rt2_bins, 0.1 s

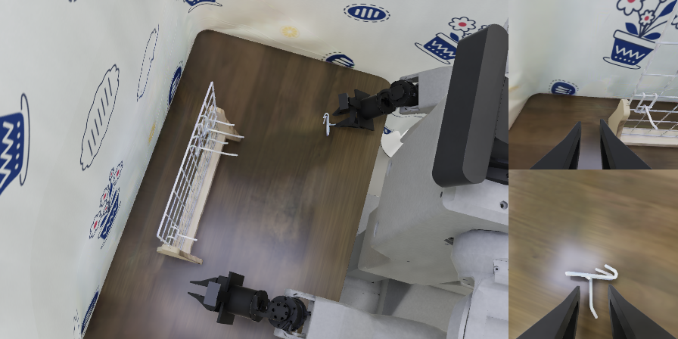R 236 -284 39, 66 24 -71, 34 -94 0, 30. L 446 259 279, 93 2 -37, 3 -100 2, 19. Camera 311 264 1431, 7 -24 -97, -96 -28 0

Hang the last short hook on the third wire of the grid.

0 128 128 126 128 128 128 169 128 128 128 128 128 128 200
